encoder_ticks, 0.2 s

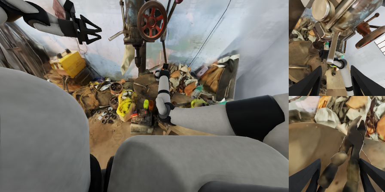R joints -13 -40 13 -83 -29 46 15, 715 -114 327, 75 -25 -60, -32 -95 1, 58. L joints -68 73 -36 -79 103 57 -49, 553 286 686, 52 -83 -21, -53 -50 68, 44. Torso joints 440. Base. Camera 64 61 756, 69 1 -72, 1 -100 0
1901,1597,2198,1102,1718,2574,2219,58,1278,2884,1643,1153,3221,2695,1493,44,440,0,0,2048

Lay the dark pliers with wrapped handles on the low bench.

1900,1596,2198,1102,1718,2574,2219,18,1278,2884,1643,1153,3221,2695,1493,45,440,0,0,2048
